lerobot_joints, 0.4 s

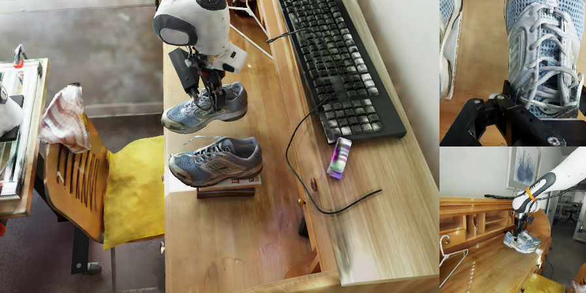R joints 17 33 -28 -100 20 130 -34, 657 -80 279, 0 1 -100, -23 97 1, 72. Camera 582 -834 1171, 7 55 -83, 99 -12 0
{"j1.pos": 17.0, "j2.pos": 33.5, "j3.pos": -27.5, "j4.pos": -100.3, "j5.pos": 20.2, "j6.pos": 130.4, "j7.pos": -33.7, "grip.pos": 82}

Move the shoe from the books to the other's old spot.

{"j1.pos": 15.0, "j2.pos": 39.3, "j3.pos": -26.0, "j4.pos": -99.9, "j5.pos": 23.0, "j6.pos": 135.3, "j7.pos": -35.8, "grip.pos": 37}
